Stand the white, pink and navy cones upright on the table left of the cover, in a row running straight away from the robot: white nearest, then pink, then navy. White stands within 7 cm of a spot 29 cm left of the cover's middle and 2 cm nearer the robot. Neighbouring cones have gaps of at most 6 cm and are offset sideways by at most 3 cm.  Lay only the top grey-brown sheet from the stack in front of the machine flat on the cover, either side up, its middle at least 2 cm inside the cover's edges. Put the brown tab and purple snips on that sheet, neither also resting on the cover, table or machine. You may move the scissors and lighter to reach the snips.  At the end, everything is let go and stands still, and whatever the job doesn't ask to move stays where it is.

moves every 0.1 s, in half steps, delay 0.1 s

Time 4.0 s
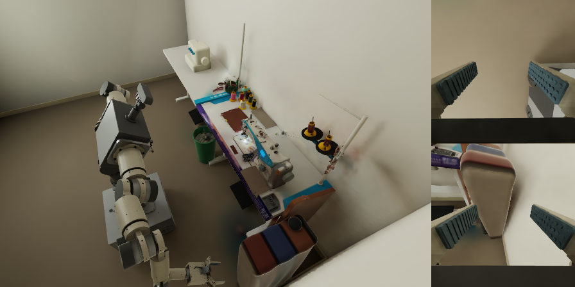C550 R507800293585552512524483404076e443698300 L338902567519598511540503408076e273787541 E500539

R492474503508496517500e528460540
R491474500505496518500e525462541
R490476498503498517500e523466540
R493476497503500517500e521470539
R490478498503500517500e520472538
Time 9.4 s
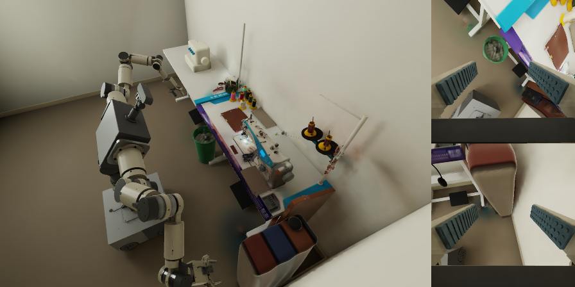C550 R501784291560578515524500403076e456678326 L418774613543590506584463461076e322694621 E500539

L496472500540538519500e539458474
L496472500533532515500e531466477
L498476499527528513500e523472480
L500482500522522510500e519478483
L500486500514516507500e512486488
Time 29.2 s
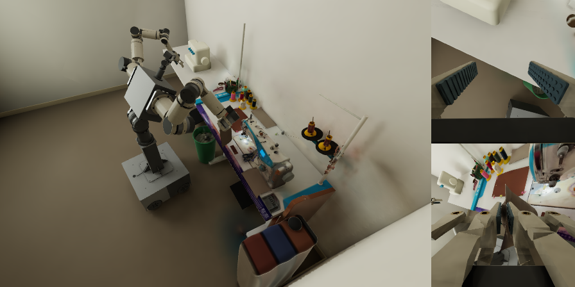C550 R513754512512565575558557442008e470652469 L406766721527591533577500437076e323682706 E454547

hold
hold
hold
hold
hold
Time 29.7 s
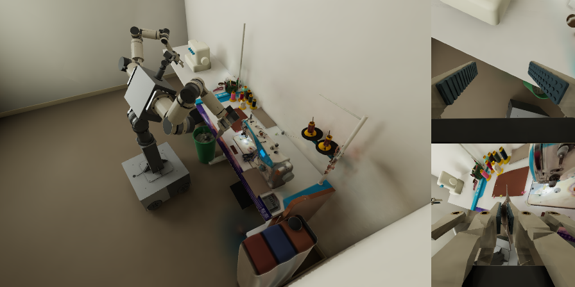C550 R513754512512565575558557442008e470652469 L406766721527591533577500437076e323682706 E454547

hold
hold
hold
hold
hold
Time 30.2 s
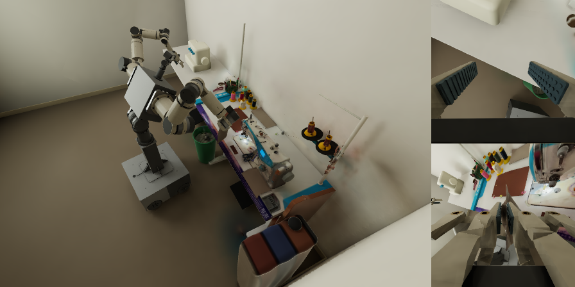C550 R513754512512565575558557442008e470652469 L406766721527591533577500437076e323682706 E454547

hold
hold
hold
hold
hold
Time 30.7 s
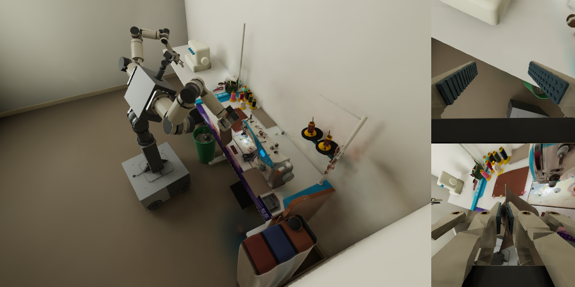C550 R513754512512565575558557442008e470652469 L406766721527591533577500437076e323682706 E454547

hold
hold
hold
hold
hold
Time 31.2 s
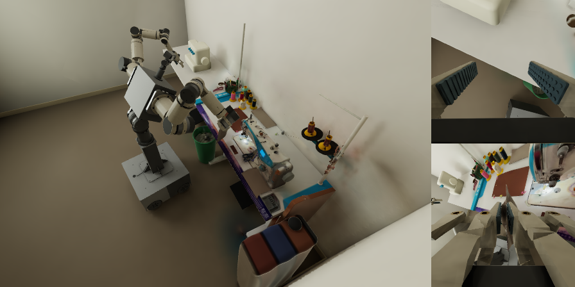C550 R513754512512565575558557442008e470652469 L406766721527591533577500437076e323682706 E454547

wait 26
R504502502e502500504
R510510512496498500493e506502512
R517518527490496500493e509502522
R526522545488494501493e513504531
R533526563488494501493e522510539
R536530581490494500493e526512545
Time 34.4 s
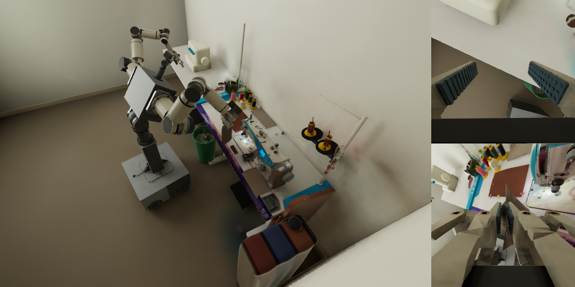C550 R518759519510570571559553439008e473653475 L407766721527591533577500437076e323682706 E454547

R535526603492494498493e528516549
R531522623e526518551
R524518639502498500493e530524553
R515510651508500502493e530526551
R507502658512504503493e528528549
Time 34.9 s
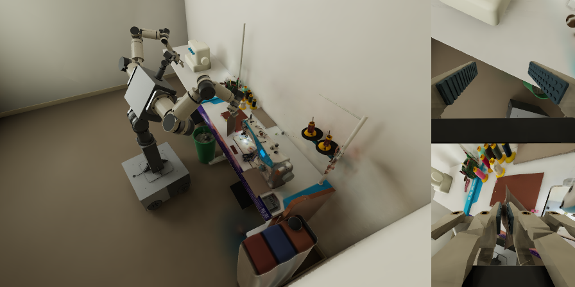C550 R527764552509572569561550439008e480658488 L407766721527591533577500437076e323682706 E454547

R499494658514506505493e528530545
R493486650516508509493e526530541
R490480635519510511493e524530535
R491478615519510511493e521526529
R492478592517510511493e517522523
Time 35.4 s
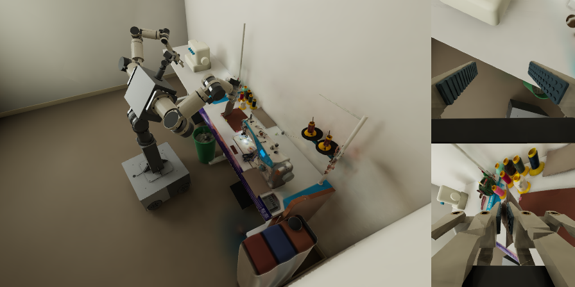C550 R527760593511561578552564443008e487665499 L406766721527591533577500437076e323682706 E454547

R493482564510508510493e511516516
R495490534506504506493e506510510
R499498512e502504504
hold
hold
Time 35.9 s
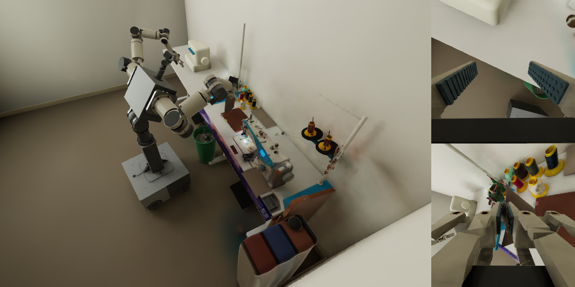C550 R526757605511556582546571446008e489669502 L406766721527591533578500437076e323682706 E454547

hold
hold
R500506498e498500502
R498518494498502500493e498504508
R495536488494504502493e499508512
